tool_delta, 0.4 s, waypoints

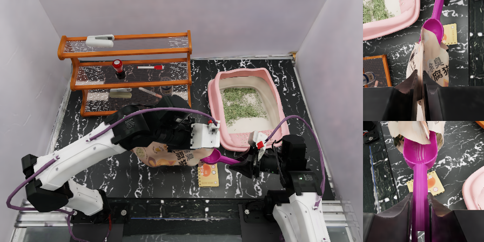R 168 777 297, -91 28 30, 35 13 93, 21. L 21 648 317, 66 73 19, -7 31 -95, 6. Camera 934, -1 86 51, 100 1 0

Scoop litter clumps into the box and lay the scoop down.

R501494501504502501479 L500500500499501501494
